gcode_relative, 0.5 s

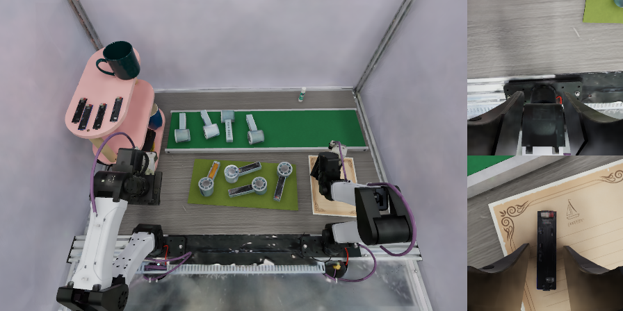R 299 -333 20, 73 -30 -61, -39 -92 -1, 39. L 116 298 185, 34 -2 -94, -5 -100 0, 46. Camera -166 16 966, 49 2 -87, 0 -100 -2

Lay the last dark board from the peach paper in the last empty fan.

T1 G91 G1 X-0.3 Y-1.5 Z0.4 A-0.3 B0.0 C0.0 S8.4
T2 G91 G1 X0.0 Y0.0 Z0.0 A0.0 B0.0 C0.0 S45.8
